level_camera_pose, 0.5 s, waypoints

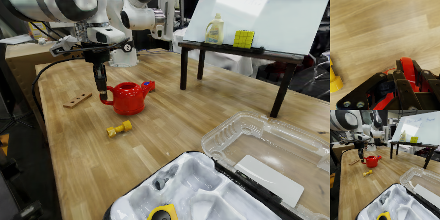R -201 254 527, -3 100 0, -31 -1 95, 15. Camera 318, 0 51 86, 100 0 0
R450563382497600500469499595015

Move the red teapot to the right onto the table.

R450564382499600500469500595000
